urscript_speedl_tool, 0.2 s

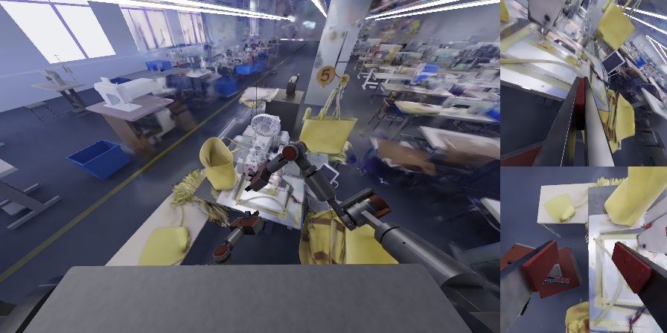R -6 600 454, -54 83 11, 34 10 94, 62. L 35 746 366, 51 42 75, 80 -56 -22, 0. Base. Camera 932, 0 71 70, 100 0 0

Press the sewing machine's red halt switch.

speedl(in_tool([0.000, 0.000, 0.000, 0.00, 0.00, 0.00]), a=5) # right
rq_move(72) # right
speedl(in_tool([0.000, 0.000, 0.000, 0.00, 0.00, 0.00]), a=5) # left
rq_move(255) # left
set_base([0.048, -0.015, 0.08])
